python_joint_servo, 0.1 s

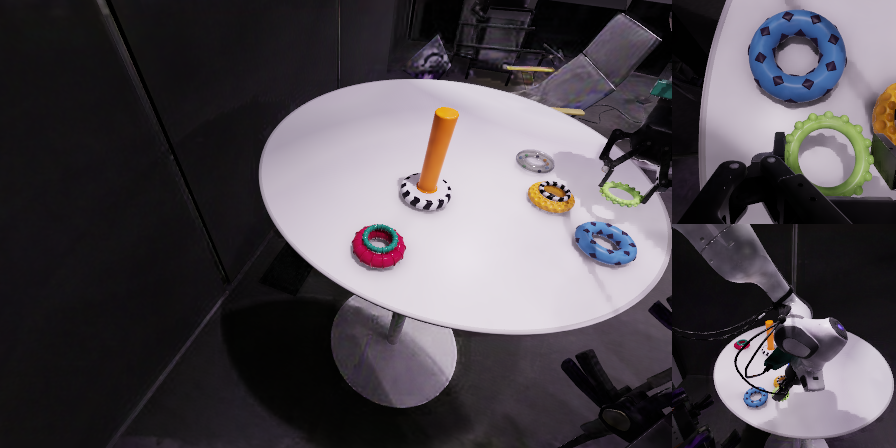R joints -15 34 -13 -114 31 119 21, 465 -162 65, -20 46 -86, 93 36 -2, 65. Camera 274 526 464, 62 -29 -73, -42 -91 1
arm.servo_j([-0.260, 0.594, -0.222, -1.990, 0.540, 2.081, 0.358])
arm.gripper.move(0.065)

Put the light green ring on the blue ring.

arm.servo_j([-0.187, 0.399, -0.184, -2.303, 0.612, 2.240, 0.369])
arm.gripper.move(0.047)
